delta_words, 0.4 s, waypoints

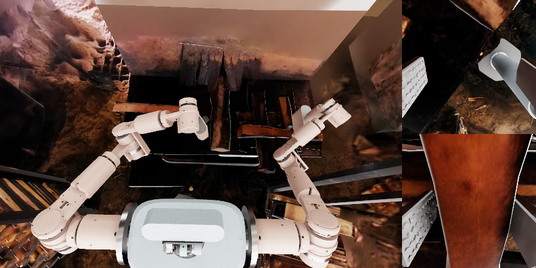R 495 1123 384, -11 99 -6, -2 -6 -100, 59. L -6 955 341, 10 99 6, 54 0 -84, 81. Camera 1238, 1 95 32, 100 -1 0

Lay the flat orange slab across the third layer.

R down 2 tipaway 0 close 35 L right 0 open 1
